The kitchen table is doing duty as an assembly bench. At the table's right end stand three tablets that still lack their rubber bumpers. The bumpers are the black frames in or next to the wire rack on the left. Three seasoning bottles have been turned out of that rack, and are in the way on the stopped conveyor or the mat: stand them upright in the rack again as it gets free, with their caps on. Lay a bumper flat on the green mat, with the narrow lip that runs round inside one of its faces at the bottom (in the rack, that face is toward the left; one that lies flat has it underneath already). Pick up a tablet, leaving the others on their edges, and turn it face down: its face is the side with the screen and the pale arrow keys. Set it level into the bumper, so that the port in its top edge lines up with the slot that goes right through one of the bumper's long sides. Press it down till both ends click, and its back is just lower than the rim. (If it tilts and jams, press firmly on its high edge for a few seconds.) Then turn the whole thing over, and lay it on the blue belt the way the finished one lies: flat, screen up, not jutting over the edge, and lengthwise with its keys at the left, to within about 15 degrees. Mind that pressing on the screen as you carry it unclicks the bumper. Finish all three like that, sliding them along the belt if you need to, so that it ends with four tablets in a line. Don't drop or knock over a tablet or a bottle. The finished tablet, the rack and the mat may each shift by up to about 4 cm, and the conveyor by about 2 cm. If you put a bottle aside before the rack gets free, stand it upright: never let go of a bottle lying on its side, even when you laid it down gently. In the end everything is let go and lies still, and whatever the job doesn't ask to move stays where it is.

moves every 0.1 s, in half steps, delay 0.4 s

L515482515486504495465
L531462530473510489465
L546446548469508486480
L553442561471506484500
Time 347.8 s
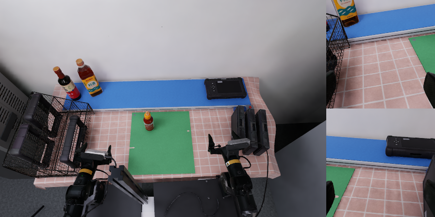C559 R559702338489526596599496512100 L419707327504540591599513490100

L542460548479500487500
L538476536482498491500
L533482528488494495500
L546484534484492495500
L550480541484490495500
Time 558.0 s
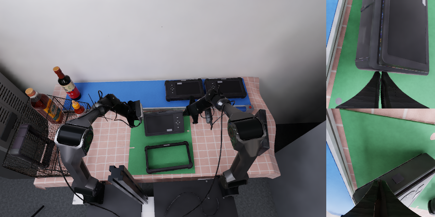C559 R519722371447584508511516402000 L465720367550586509514502401000

R465488434487490509500 L547480452495506490500
R467492438486490509500 L544484456495504490500
R467494440486490509500 L544486456495504490500
R467494438486490509500 L544486454495504490500
R469496438486490509500 L544488454493504490500
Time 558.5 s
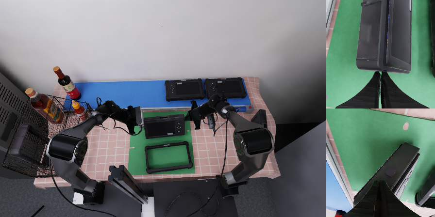C559 R520718362447584510510518402000 L466717359550586511514505401000

R467496442486490509500 L542488458493504490500
R469496442486490507500 L542488458493506490500
R469498442486490507500 L542490456493506490500
R469498446486490507500 L542490462493504490500
R468498452486490507500 L542490466493504490500
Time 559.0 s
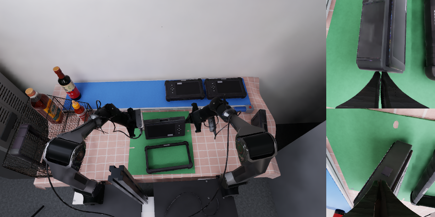C559 R521717359446584510510518402000 L467716355550586512514506401000

R466496456486490507500 L542490470493504490500
R466496456486490507500 L542490472493504490500
R466496456486490509500 L542490472493504490500
R466496456486490507500 L542490472493506490500
R466496456486490507500 L540490472493506490500
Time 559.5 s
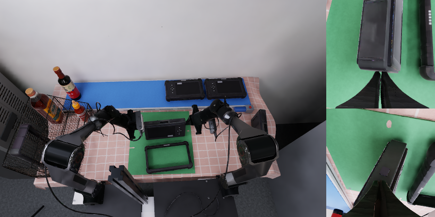C559 R521717357446584510510518402000 L467716353550586512514506401000

R466496456486490509500 L542488472493506490500
R466496456486490507500 L542490472493506490500
R469498450486490507500 L542488466493504490500
R469498446486490507500 L540490462493504490500
R471498442486490507500 L540490458493504490500
R471496440486490509500 L540490456493504490500
R471496440486490509500 L540488458492504492500
R471496442486490507500 L540488458492504492500
R476498455488490505500 L536490468494504492500
R480498465490492505500 L529492477496504494500
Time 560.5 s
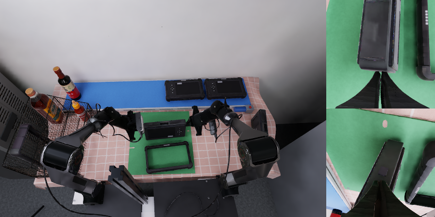C559 R521717355446584509510517402000 L467716351550586512514506401000

R480498467490492505500 L529490481496504494500
R483500471492492504500 L527492483496504494500
R487502473492492502500 L521496485496504496500
R487502475492492502500 L521496487496504496500
R491504478494494500500 L517498489496504498500
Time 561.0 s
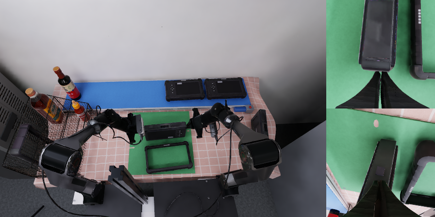C559 R522718352447584509511517402000 L467717348550586511514505401000

R497504482494494498500 L513502491496506500500
R497504482494494498500 L513500491496504498500
R495504482494496500500 L514500493
R495502484494496500500 L514500493
R495502484494496500500 L512500493
R495502484494496502500 L514500493
R495502486494496502500 L514500493
R495502486 L512500493
R495502486 L512500493
R495502488 L514500493
R497502488 L512500495
R502502492496498500500 L506500494498504500500
R508502496498500498500 L500500496
R514500503 L496500500500502502500
R520500509502502496500 L490502501
R542492494507494490500 L476488495508500504500
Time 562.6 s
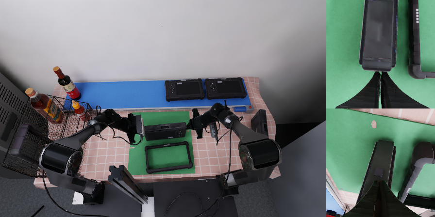C559 R522718351447585507513516402000 L468717348550586510513504401000

R563482479511490487500 L460476490516500509500
R569478476513488485500 L455470486518500509500
R558480459517478479500 L463468484525496511500
R545484446519470475500 L473468485533494512500
R521488445521464473540 L481466489539492512540
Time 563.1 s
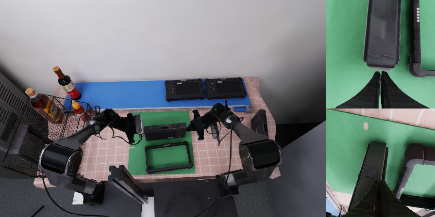C559 R524718348449586504516514402000 L466716348549586511513505401000

R503490450521460473540 L484466493543490512540
R478490465523462475528 L484466495546490510528
R463490474523462479508 L484468499546492508509
R449492485525462481500 L482468503546494504500
R438494495527462483500 L482468505548496502500
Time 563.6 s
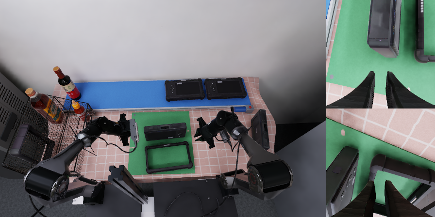C559 R532716335461592501539517410021 L460708346543585531514528405021

R429492508531464488500 L480466507548498500500
R423492516531464488500 L478464509548498498500
R419492518531462490500 L478462509550500499500
R413490518531462490500 L476460509550502497500
R411490511531462490500 L476460507550504497500
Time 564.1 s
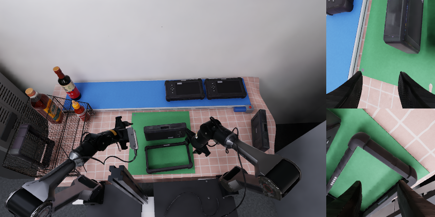C559 R524717324478597499569515429039 L457701345537572558516557419040

R408490505530462492500 L474458505550506497500
R412494495530462492500 L472452503550506497500
R415496486530462492500 L472446501548508495500
R417498482530462492500 L476440493548512495500
R417500482529462489500 L483436483548516495500
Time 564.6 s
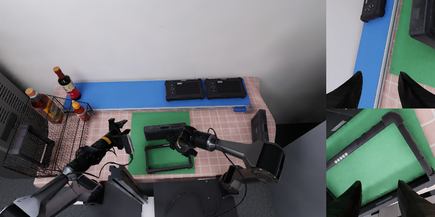C559 R510718322490599509589513456039 L452694347537549579517580442040

R412502489526464491500 L499458478530516498500
R408502495524466493500 L509482480514512497500
R418500502520474497500 L511496487504508498500
R426500506518480499500 L506504492
R435500511514484501500 L506504492
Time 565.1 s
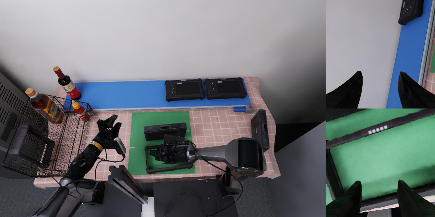C559 R495721316497597525599507486039 L444683348539519590517595473040

R441498513512488501500 L506504492
R447496513510490503500 L504502494
R453494512508490502500 L502500496
R459494512508490504500
R463492512506492504500
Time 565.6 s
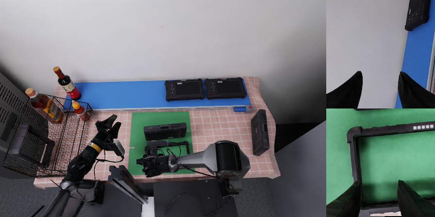C559 R483724315498594535600500504039 L445681346542514590517596477040

R465492512506492504500
R463492512506492504500
R465492510506492504500
R469490510506494504500
R475488511504496506500
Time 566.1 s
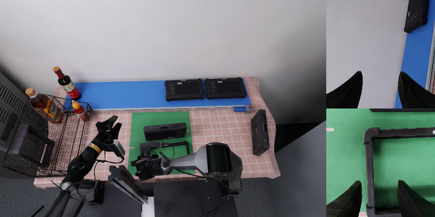C559 R477725315499592538600498509039 L445681346543514589517596476040

R479488513504498506500
R481488513502498506500
R481488511502498506500
R481488511502498508500
R486490509502498506500
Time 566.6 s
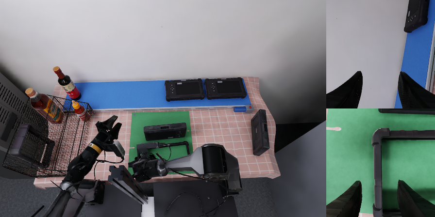C559 R475726315499592540599496511039 L445681346543514589517596476040

R488494507
R490496505
R494498504
hold
hold
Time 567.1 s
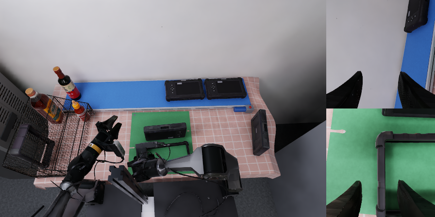C559 R473725315498591541599497512039 L445681346543514589517596476040

hold
hold
R504516508 L477498513500490498500
R507530516498502500500 L453494524500480498500
R511546517 L436492531500472498500
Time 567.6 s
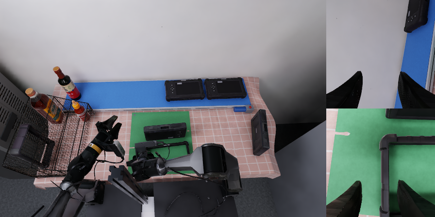C559 R472725316496591541599499513039 L445681346543514589517596477040

R513556513 L430492534500470498500
R510560505 L453492526500480498500
R508560500 L475492517500490500500
R508542500 L491492510
R508524500 L498492508
R508512500500502496461 L500494506
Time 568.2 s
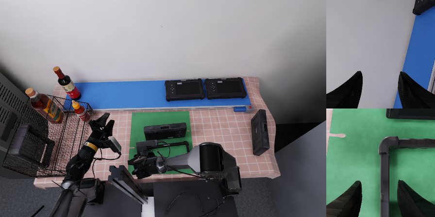C559 R472731318495591540599500513039 L435681349529514595522595479040

R508508498500502496461 L500494506
R508508498500502496476 L500494504
R506506498498504498490 L500498504
R506506498498502498490 L500498502
R506506498500502498490
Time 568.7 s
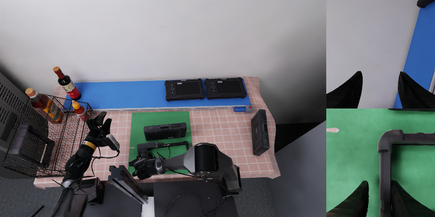C559 R472736319495591540599499513017 L433680351526514595522595480040

R506504498
R506504498
R506486498
R506472500
R506462500
R504462500
R496458502
R492456502
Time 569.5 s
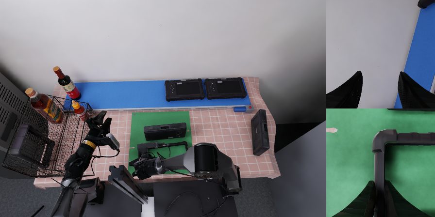C559 R473736319496591540599499513011 L433679351527514595522595480040

R492456502
R494458502
R494458500
R494458500
R494460500
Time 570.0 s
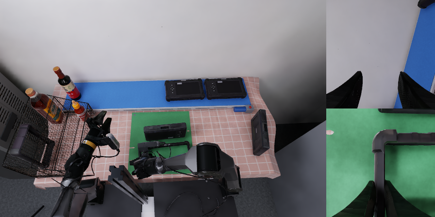C559 R474733319499592540599497511011 L433679351527514595522595480040

R494466500
R494472500
R494476500
R492476500
R494480500
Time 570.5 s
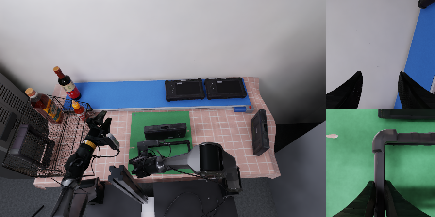C559 R474729319499592540599497510011 L433679351527514595522595480040

R496488500
R498496500
hold
hold
hold
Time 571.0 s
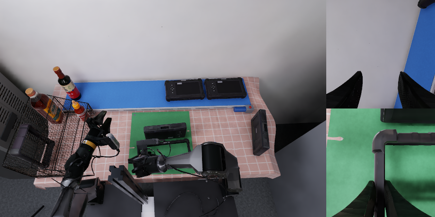C559 R474726319497591540599498511011 L433679351527514595522595480040

R512474493493502512490
R527450485487504523490
R527452485487502523490
R522448491484504529490
R518440495482504533490
R512454497487504525490
R504448504489504527490
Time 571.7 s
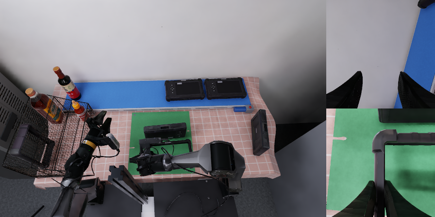C559 R476720317491592537599506510011 L433679351527514595522595480040

R499440510488504529490
R499444512489504527490
R497438514488504529490
R493432518488504533490
R491436518490504532490
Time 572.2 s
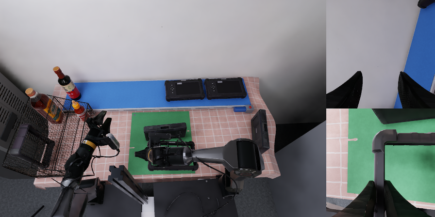C559 R479708317475592529597525505011 L433679351527514595522595480040

R491428522492506536490
R491420524490506538490
R489432521492506534490
R491428522494506536490 L527502487502510500500
R493422526492508542490 L555502475502522498500
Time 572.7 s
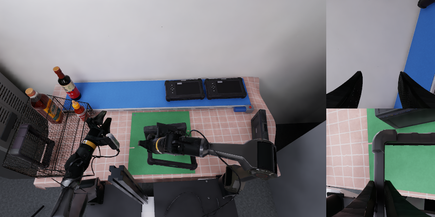C559 R480695319459588523590543498011 L433679351527514595522595480040

R493436522494506534490 L549504477502520500500
R491430524496506536490 L552506471500522500500
R491420526496508540490 L556508465500524500500
R491428526496508534490 L548510470498520498500
R490422530498508538490 L548512466498522500500
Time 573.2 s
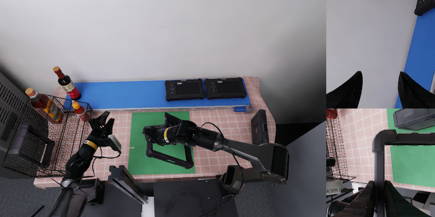C559 R480681323442579520579561490011 L438679350533513594521596479040

R490416534498510540490 L550510465500524500500
R490424532498510536490 L544510468500522500500
R492418536498510538490 L548510464498524500500
R496412540498512542490 L554506459500528500500
R496422536500510536490 L546506464500524500500
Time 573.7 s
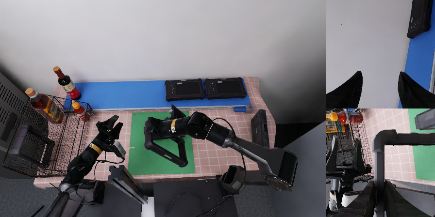C559 R480669327428567519565574484011 L448678344547511587518596478040

R498418540500512538490 L546506462498524500500
R500412544500514542490 L552504455500528500500
R500426540500514536490 L542504464500524500500
R502426540500514536490 L538502464500522500500
R502428540500514536490 L538502464500522500500
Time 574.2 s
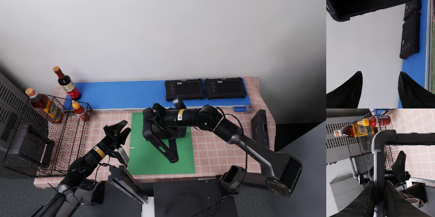C559 R480656332416550521546586478011 L458678337561511578514596476040

R504428542500514536490 L542502462500524500500
R504432538500514532490 L534500470500520500500
R506442534499512526490 L527498475500516500500
R506454532499510522490 L523498481498514500500
R504462530499510518490 L521498483498512500500
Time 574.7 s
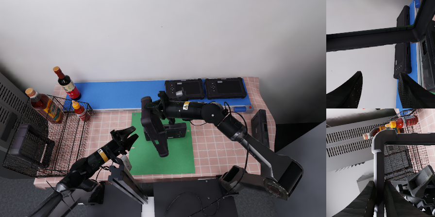C559 R479643338408532525525593474011 L467678330574511567510596474040

R503470526499510514490 L519500485498510500500
R503474528499510514490 L519502485500510500500
R503476528499510512490 L515502489500508500500
R502476530497510512490 L513502491500506500500
R503480528497510512490 L513502491498506500500
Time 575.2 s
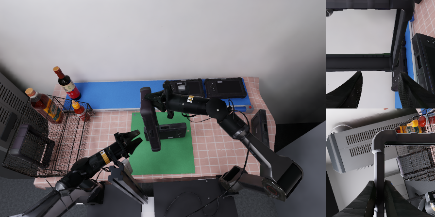C559 R480634341406519527511596473011 L471677325579511560507596473040

R503486526497510510490 L508502494
R503492524498508506490 L506504500
R503496524498508504490 L504504500
R501498522498508504490 L504504500
R501498520498506504490 L502504500
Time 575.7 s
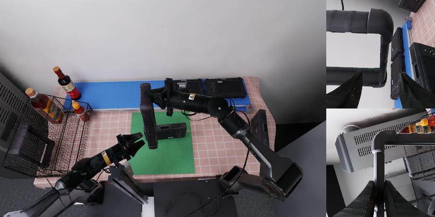C559 R480630342405513529505596472011 L474677323582510556506596473040

R499498520498506504490
R499500518498506502490
R501498512
R502498506
hold
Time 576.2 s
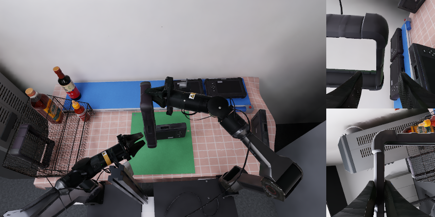C559 R480630343405512530503596472011 L474677323583511555506596473040

hold
hold
L504500506500506502500
L505502514500512504500
L515500517498514504495
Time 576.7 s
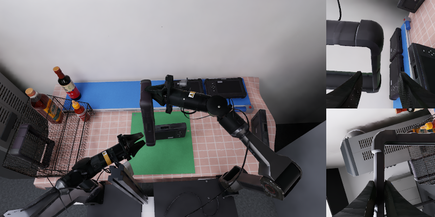C559 R480629345406511532502596471011 L474677323583511555506596472040

L523500511498516504495
L525500511500512502500
L516500507
L512500507502502500490
L514498507500500498490
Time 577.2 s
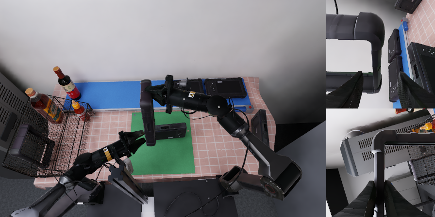C559 R480630345406511532502596471011 L475678326585513551502596472037

L516498509500500498495
L513500511
L513502513
L509502511
L504500508
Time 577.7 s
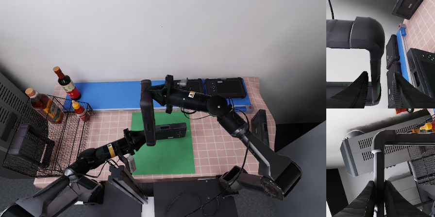C559 R480630345406511532502596471011 L479678327587514547501596471027

L500500504
L500500502500498502474
L500500502500498502474
L498500504500498500488
L498504502
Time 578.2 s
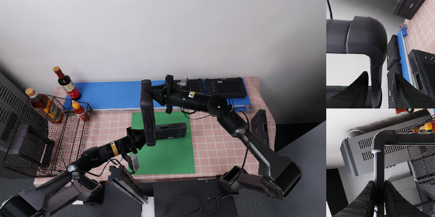C559 R480630345406511532502596471011 L481678329587513548501596471026

L498504502
hold
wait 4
R500500500500500500530
R500500500500500500530
R500500500500500500522
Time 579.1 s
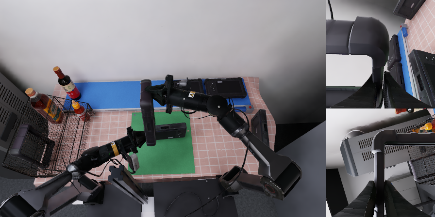C559 R480630345406511532502596471011 L482678329587513548501596471005

L502496498
L502494498
L502494498
L502494498
L502494498
